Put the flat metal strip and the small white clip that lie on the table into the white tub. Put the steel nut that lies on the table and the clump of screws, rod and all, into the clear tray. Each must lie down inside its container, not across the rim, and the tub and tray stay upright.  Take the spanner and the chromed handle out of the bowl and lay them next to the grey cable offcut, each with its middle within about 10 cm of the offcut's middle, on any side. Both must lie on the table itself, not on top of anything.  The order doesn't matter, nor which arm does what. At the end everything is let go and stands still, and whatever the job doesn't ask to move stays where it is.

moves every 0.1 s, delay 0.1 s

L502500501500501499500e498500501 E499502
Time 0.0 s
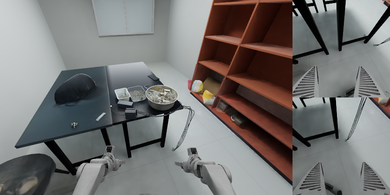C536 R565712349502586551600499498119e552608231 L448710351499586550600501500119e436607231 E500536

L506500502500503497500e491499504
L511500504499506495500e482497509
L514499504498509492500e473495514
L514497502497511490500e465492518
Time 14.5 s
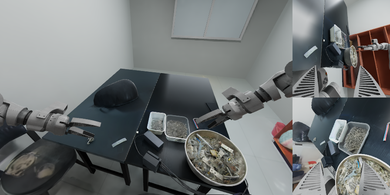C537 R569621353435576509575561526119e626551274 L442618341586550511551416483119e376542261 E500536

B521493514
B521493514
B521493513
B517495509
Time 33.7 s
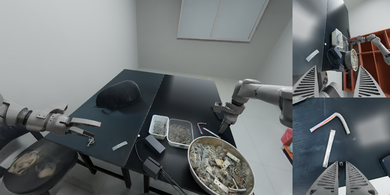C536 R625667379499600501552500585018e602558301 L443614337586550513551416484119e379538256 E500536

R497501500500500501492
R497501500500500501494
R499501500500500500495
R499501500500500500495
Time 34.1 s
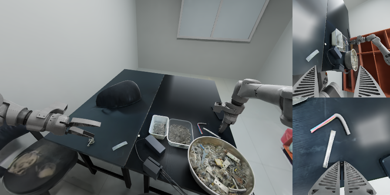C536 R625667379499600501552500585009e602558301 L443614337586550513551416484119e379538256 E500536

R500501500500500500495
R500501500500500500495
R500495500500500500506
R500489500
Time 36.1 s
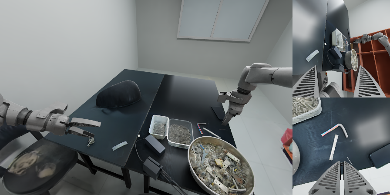C536 R624647379499600501552500585008e612543298 L443614337586550513551416484119e379538256 E500536

R502499500
R503499500
R502499500
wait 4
R492502501e498501502
R469505504499498500500e493504506
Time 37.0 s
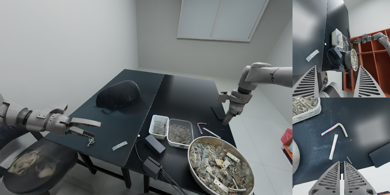C536 R624647379499600500552500585008e612543299 L443614337586550513551416484119e379538256 E500536

R440507508498495500500e485507512
R417509505498493500500e479511515
R404507501498492500500e477513516
R403504496499492499500e475514515
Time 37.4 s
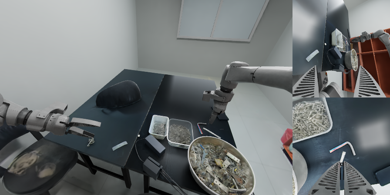C536 R599647382499600499547501588008e606545303 L443614337586550513551416484119e379538256 E500536

R410500493501493500500e476513513
R427498491501495501500e481511509
R456499494501497501500e487508506
R481502496e494504502
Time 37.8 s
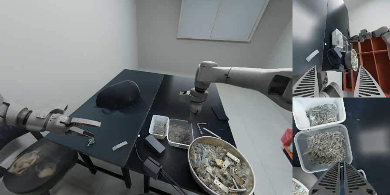C536 R567646380499600501539499592008e598549307 L443614337586550513551416484119e379538256 E500536

R496503499
R499502500
R499502499
R499502499
R499502499
R499502499
hold
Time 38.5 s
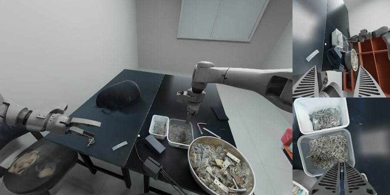C536 R565646379499600501538499592008e597550308 L443614337586550513551416484119e379538256 E500536

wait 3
R499506501500500500490
R499512501
R499515501
R499515501e495500503
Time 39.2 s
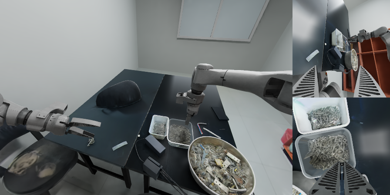C536 R565649380499600501539499592008e596551308 L443614337586550513551416484119e379538256 E500536

R499512500e496497503
R500507505
R499510505
R499515501499499499491
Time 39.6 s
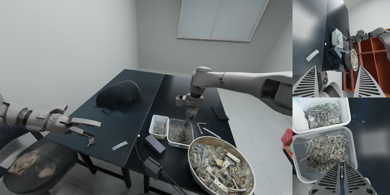C536 R564654380499600501539499592008e595552308 L443614337586550513551416484119e379538256 E500536

R499516500
R500512500
R501506501500500500514
R501502502501500500514
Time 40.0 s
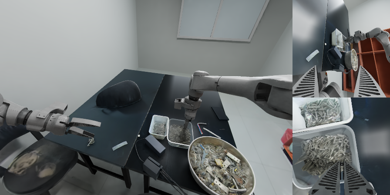C536 R564659380499600500538500592009e593554308 L443614337586550513551416484119e379538256 E500536

R501500502501499500512
hold
hold
hold
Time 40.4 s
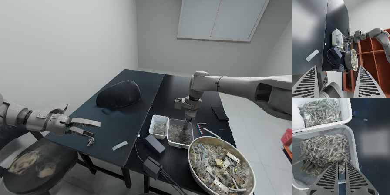C536 R564659380499600501538499592020e593554308 L443614337586550513551416484119e379538256 E500536

hold
R500495500
R500490500
R501485502500501500505
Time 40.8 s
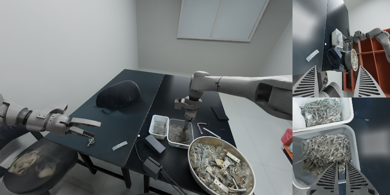C536 R564659380499600500537500593021e594554308 L443614337586550513551416484119e379538256 E500536

R502483502500501499505e504484504
R501482502e504483504
R499479508
R500481504
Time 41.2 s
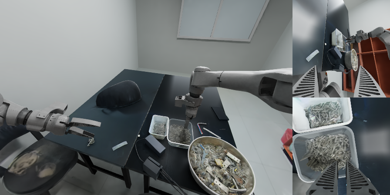C536 R564653379500600500538500593025e595549309 L443614337586550513551416484119e379538256 E500536

R500483501
R500483502
R500483501
R500483501
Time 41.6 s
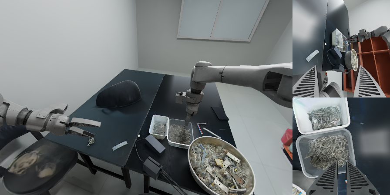C536 R564647380500600500538500593025e596546310 L443614337586550513551416484119e379538256 E500536

R500483502e504482502
R500483502e504481502
R498478508
R498487505
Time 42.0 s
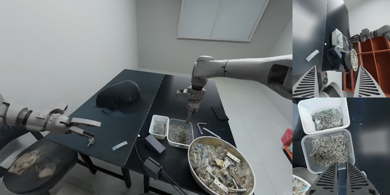C536 R564641379500600500538500592025e597541310 L443614337586550513551416484119e379538256 E500536

R500495501
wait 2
R500498500
R500498500
hold
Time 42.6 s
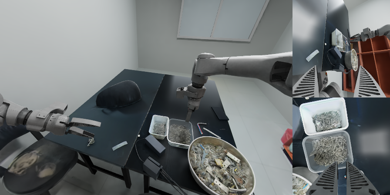C536 R564639380500600500538500593025e597539310 L443614337586550513551416484119e379538256 E500536

hold
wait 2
R501500500501498500500e503499498
R506498500502494500500e510497495
R512496501503487499500e518494490
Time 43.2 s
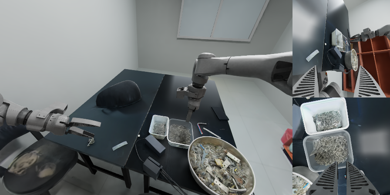C536 R565639379500600501536499593025e599539309 L443614337586550513551416484119e379538256 E500536

R518494497503481498500e525492484
R519493488502476499500e532490478
R518494477502472499500e536489471
R515494466501469499500e538490465
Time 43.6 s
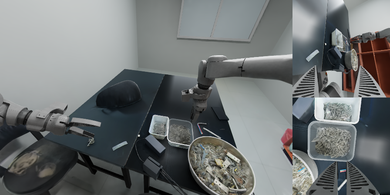C536 R572638375502600504508496600025e609536302 L443614337586550513551416484119e379538256 E500536

R510495454499467500500e536492461
R505496444498466500500e533494457
R500496438497466501500e529497455
R495495437497467501500e525501455
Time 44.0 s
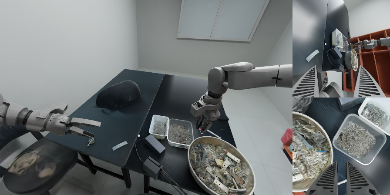C536 R576637355502600502461499592025e623533287 L443614337586550513551416484119e379538256 E500536

R492495440499469502500e520503457
R490496445499472502500e515504460
R489493457500477502500e510505468
R491495468501483501500e506505475
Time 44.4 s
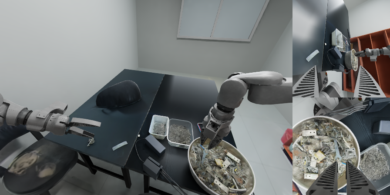C536 R574636331500600499426501568025e630534272 L443614337586550513551416484119e379538256 E500536

R494496482501490501500e504504485
R497497494501496501500e501502494
hold
hold
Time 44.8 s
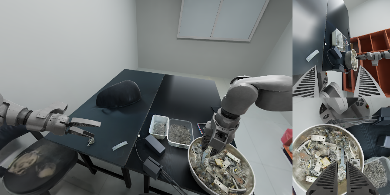C536 R572635324499600499419500559025e632535266 L443614337586550513551416484119e379538256 E500536

hold
hold
hold
hold
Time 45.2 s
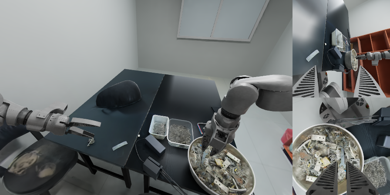C536 R572635324499600500419499558025e632535265 L443614337586550513551416484119e379538256 E500536

hold
R499506500500500500495
R498512500500500500495
R499516499
R500517499e498492509
R500517499e498489511
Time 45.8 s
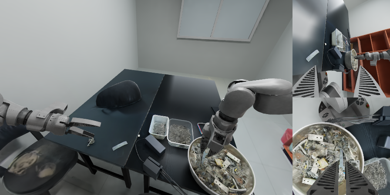C536 R571640323499600499418499558020e632535267 L443614337586550513551416484119e379538256 E500536

R501507512
R502506507
R502505502
R502504500499501499495e499492507
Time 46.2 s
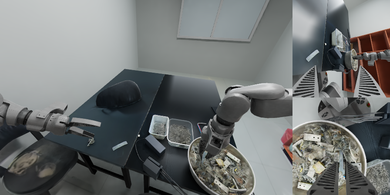C536 R571643324499600500418499557020e631533269 L443614337586550513551416484119e379538256 E500536

R502503499499501499495e499492506
R500500500500500500492 B500500500
R500500500500500500493
R501504497499500500495
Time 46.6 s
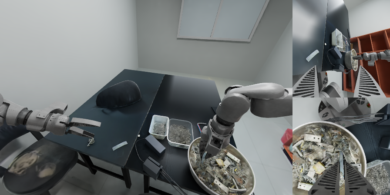C536 R571643324499600500418499557011e631532269 L443614337586550513551416484119e379538256 E500536

R500503498499500500495
R501503497499500500495
R501503497499501500495
R501503497499501500495
